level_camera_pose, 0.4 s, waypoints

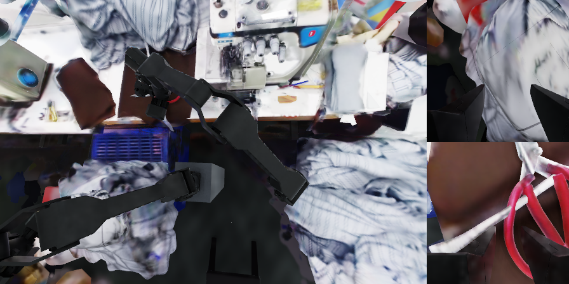R -272 590 284, -34 94 7, 26 2 97, 24. L -597 492 -205, -30 95 -11, 44 24 86, 44. Camera 615, -13 97 18, 99 13 0
R432647321466594507526502597024 L351623199470595489544524586044

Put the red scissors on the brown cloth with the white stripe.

R440626320466594508526502597025 L351623199470595489544524586045
